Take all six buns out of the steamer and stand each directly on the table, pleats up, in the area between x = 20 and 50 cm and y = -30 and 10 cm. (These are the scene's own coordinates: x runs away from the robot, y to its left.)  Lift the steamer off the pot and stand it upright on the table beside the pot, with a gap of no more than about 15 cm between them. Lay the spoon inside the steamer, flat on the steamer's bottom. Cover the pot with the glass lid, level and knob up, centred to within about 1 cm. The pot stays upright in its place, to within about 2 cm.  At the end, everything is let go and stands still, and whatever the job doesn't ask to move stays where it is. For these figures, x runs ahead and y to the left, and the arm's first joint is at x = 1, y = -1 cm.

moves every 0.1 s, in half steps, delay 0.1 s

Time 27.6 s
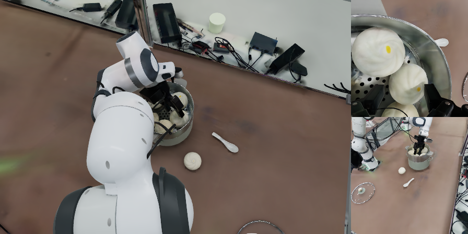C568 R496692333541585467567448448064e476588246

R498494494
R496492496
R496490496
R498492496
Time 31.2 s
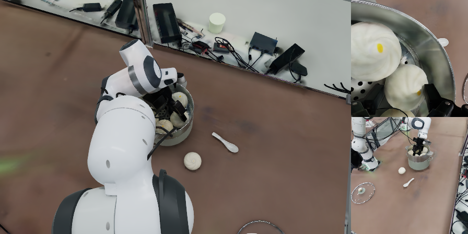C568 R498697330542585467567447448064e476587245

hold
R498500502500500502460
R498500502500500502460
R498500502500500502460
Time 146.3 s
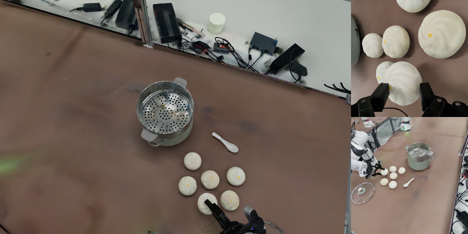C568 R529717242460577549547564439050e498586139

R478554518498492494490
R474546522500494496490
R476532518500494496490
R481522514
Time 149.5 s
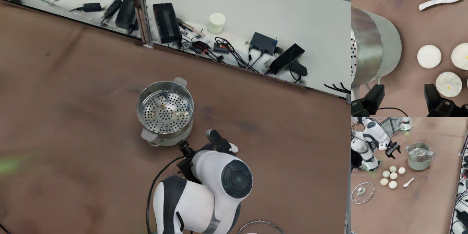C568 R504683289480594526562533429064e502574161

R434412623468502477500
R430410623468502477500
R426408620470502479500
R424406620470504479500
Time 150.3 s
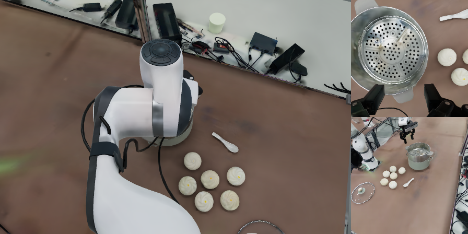C568 R484659319496600505566506425064e490567196

R491482517492506495500
R496484504494506498500
R494482498494506498500
R494482498494506498500
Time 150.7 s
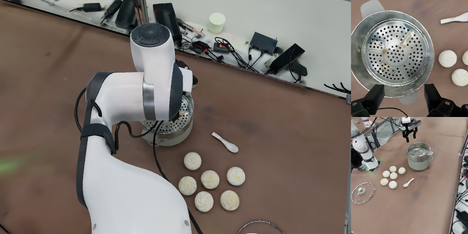C568 R483658322499600502566502425064e488567203

R494484500
R494490503
R496498504
R498504504
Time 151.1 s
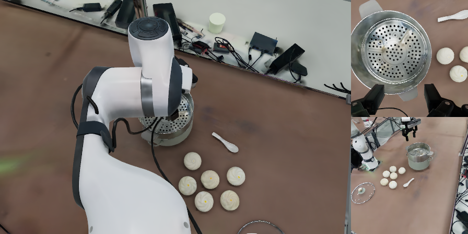C568 R483655322499600500564501423064e488567203

R500506502
R502504500
hold
hold
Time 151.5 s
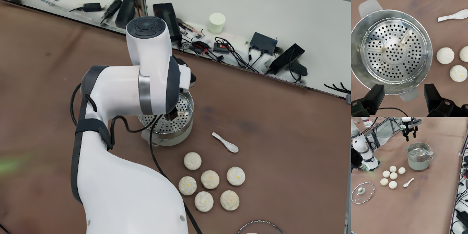C568 R482656322500600499564500423064e487567204

R502496500
R502498498
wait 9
R523518492502498500481
R545538484502498500481
R562554479502498500481
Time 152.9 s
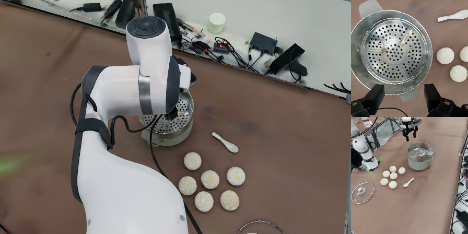C568 R483657322500600499564500423059e487567204

R574566476502498500492
R578570474
R576568474
R570572476504496500500
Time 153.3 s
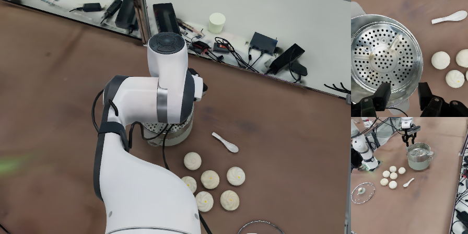C568 R492666320500600498563499422045e488567204

R562574477504496500500
R556572480504496500500
R539552487504496498500
R525548494
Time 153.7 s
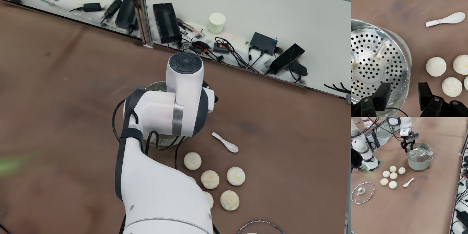C568 R500676316499600498563499422045e490567204

R516546501
R512540505
R513542507
R513540507
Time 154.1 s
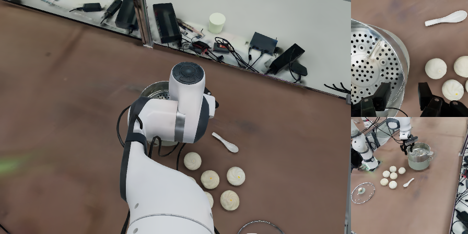C568 R501681315499600499563500423045e490567204

R513540509
R513534509
R513532509
R513530509
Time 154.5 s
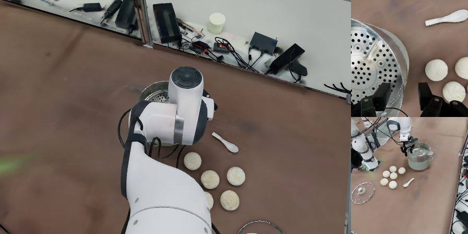C568 R501685315500600499563499423045e489568205

R513530509
R511528509
R511526509
R511522509
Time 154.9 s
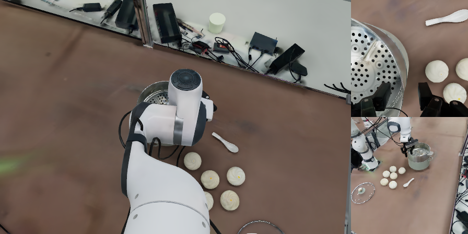C568 R502687315500600499564499423045e489568207

R511520509
R511516511
R509516509
R509514509
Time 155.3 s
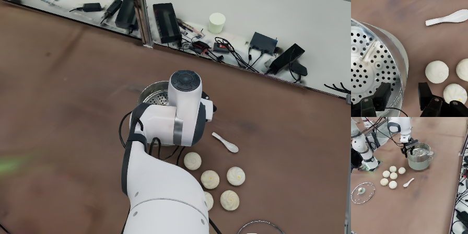C568 R502688315501600499564499423045e489568207

R509514509
R509512509
R505510506
R500506504
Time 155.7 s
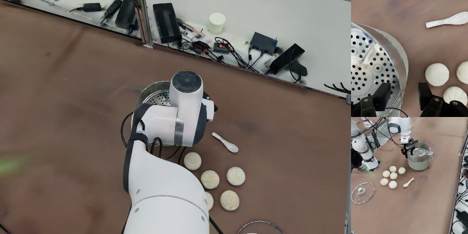C568 R503690315501600500565499424045e489568208

hold
R496496502
R496494502
R498494502
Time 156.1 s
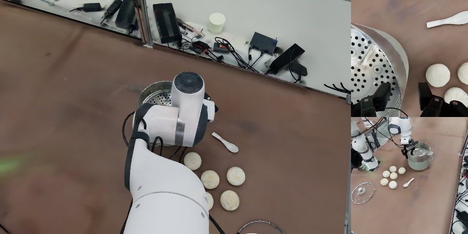C568 R503691316500600500564500423045e488568209

R498494502
R498494502
R498496502
R498496500
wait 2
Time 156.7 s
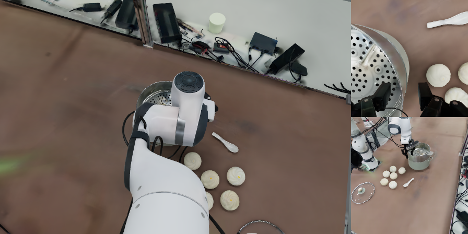C568 R503690316500600500564500423045e488568209

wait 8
R500498498500500502460
R500498498500500502460
R500498498500500500460
R502498498500500500466
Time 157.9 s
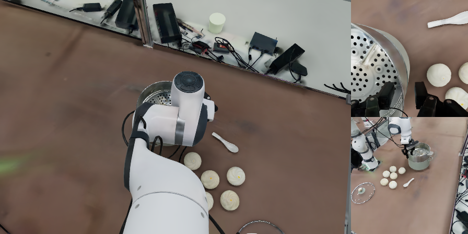C568 R503690316500600500564500423029e488568209

R502498498500500500477
R502498498500500500488
hold
hold
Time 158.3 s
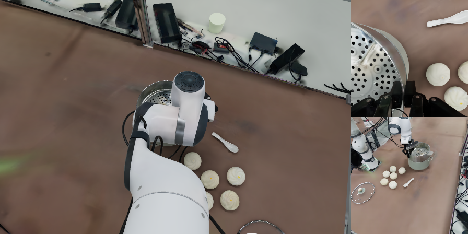C568 R503690316499600500564500423003e488568209

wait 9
R500488502
R500480502
R500464502
R500452500
R492436497
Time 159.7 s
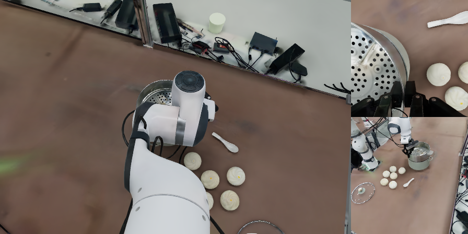C568 R503689316499600501564501423003e489568208

R482426495
R457416490
R433408484
R405404480498502494498
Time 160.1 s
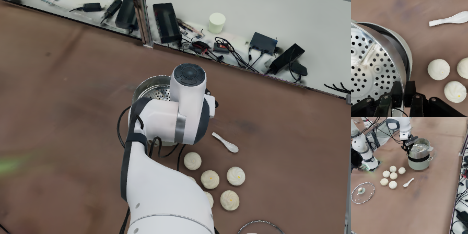C568 R499680315497600501565503424003e490567203

R386402477498502494498
R388416477498502494498
R399430480498502494498
R413444483498504494498
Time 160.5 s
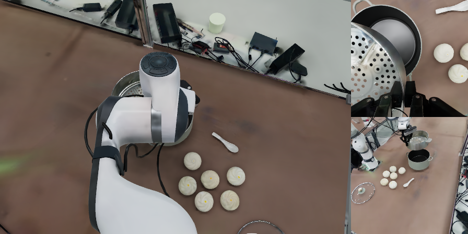C568 R482666312497600501566503425003e490567195

R445464489498504494498
R443472491498504494498
R435478491497504494498
R419478487497504494498
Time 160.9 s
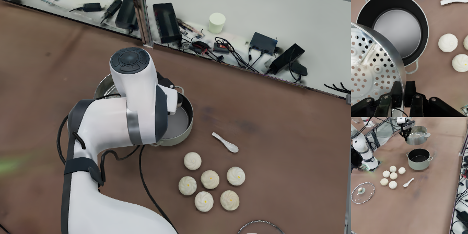C568 R471661310497600501566503425003e490566192

R431480490498504494498
R426490492498504494498
R423502490498504496498
R415512487498506496498
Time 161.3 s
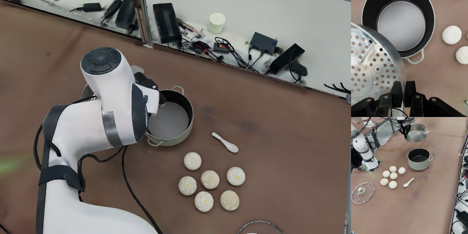C568 R461659308498600501566502425003e489566192

R431512490498506498498
R430534492
R432552496
R424570498
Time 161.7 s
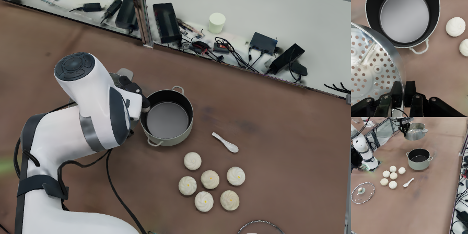C568 R451660305499600501566501425003e488566193

R434564503
R438574503
R441580505
R441590505
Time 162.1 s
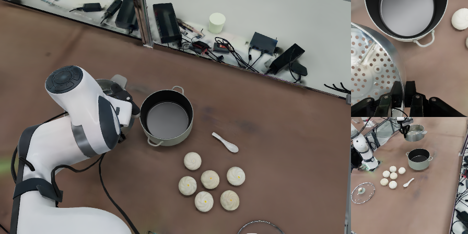C568 R444669304500600501566500425003e486566195

R450576504
R454582504
R457588505
R457598505
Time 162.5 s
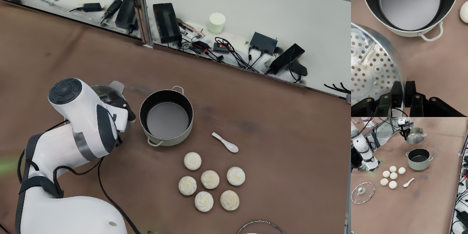C568 R439679303500600500566500425003e483567199

R464582503
R466588503
R468592503
R468600503
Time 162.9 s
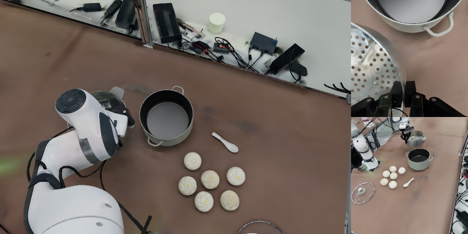C568 R436691303500600500566500425003e479568205

R472582502
R474588502
R476588502
R476578504
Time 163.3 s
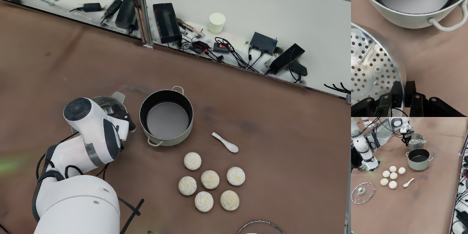C568 R435702303500600500566500425003e476569210

R478578502
R480572502
R482560501
R482552501
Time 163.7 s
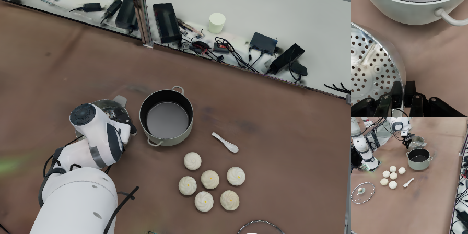C568 R434711303500600500565500424003e472571216

R484546501
R484534501
R484534499
R484534499
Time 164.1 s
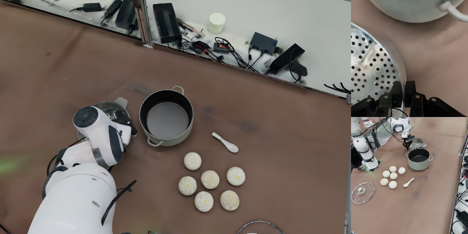C568 R433715303500600500565500424003e471572219

R484534499
R486536499
R486538499
R486536499
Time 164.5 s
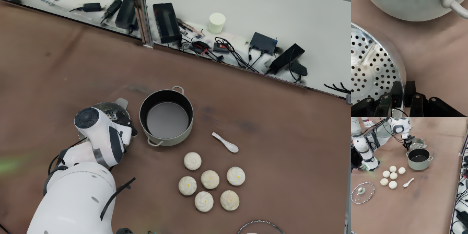C568 R433718303500600500565500424003e470573220

R486532497
R486528497
R488522497
R488518499
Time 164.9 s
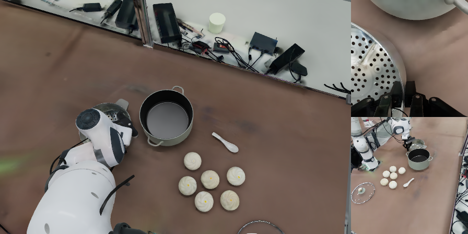C568 R433720303500600500565500424003e469574221

R488518499
R488518499
R488518499
R490516497
R494512500
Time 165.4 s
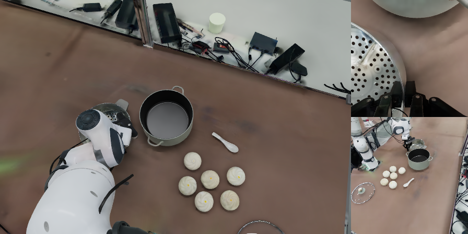C568 R432721303499600500564501423003e468574222

R498506502
hold
R504496504
R504494504
